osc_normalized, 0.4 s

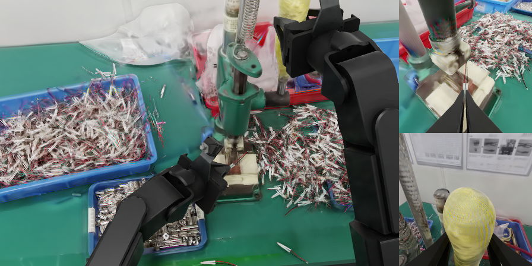R 619 -132 368, 94 26 -21, 27 -96 3, 42. L 548 -35 65, 54 -71 -45, -80 -60 0, 2. Camera 114 58 803, 58 -6 -81, -10 -99 0

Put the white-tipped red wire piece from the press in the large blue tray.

[0.015, 0.002, 0.000, -0.004, 0.016, 0.004, -0.44, -0.002, 0.001, -0.002, 0.012, 0.007, 0.002, 1.00]
